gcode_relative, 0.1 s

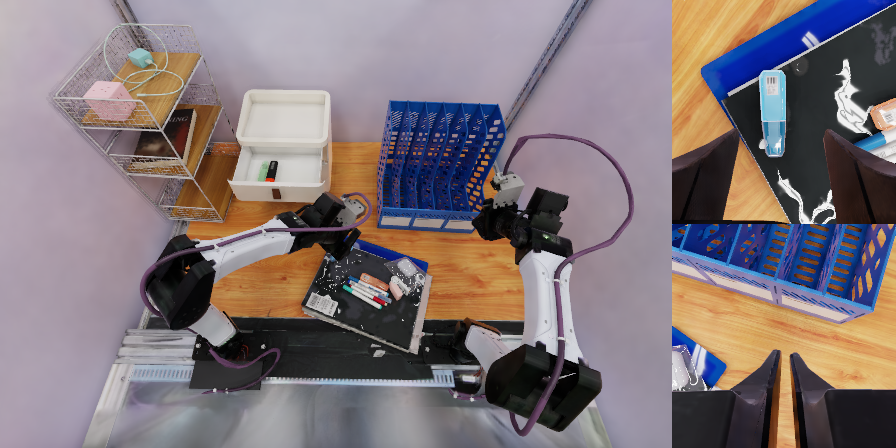R 294 -348 195, 78 21 -58, 26 -97 -1, 8. L 271 12 98, 37 -51 -77, -75 -65 7, 60. Camera -114 11 860, 51 2 -86, 2 -100 -1

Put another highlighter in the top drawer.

T1 G91 G1 X0.0 Y0.0 Z0.0 A0.0 B0.0 C0.0 S7.2
T2 G91 G1 X4.8 Y-2.2 Z-7.0 A-0.5 B-0.7 C0.4 S51.8
